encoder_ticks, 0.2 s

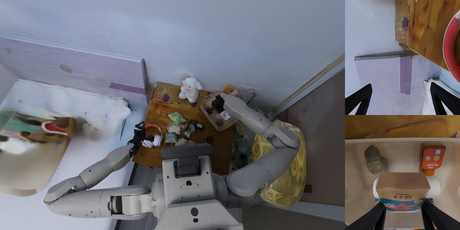R joints -53 -61 69 100 24 -13 82, 552 -326 160, 5 -10 -99, 90 44 0, 46. L joints 10 77 -54 -127 -25 31 -3, 462 243 182, 85 -30 -43, -41 13 -90, 79. Camera 38 54 1375, 38 -2 -92, -10 -100 -2
1446,1351,2836,3189,2324,1904,2982,46,2162,2922,1436,602,1769,2396,2018,79

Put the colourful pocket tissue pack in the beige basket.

1459,1361,2850,3172,2336,1903,2958,41,2162,2922,1436,602,1769,2396,2018,80
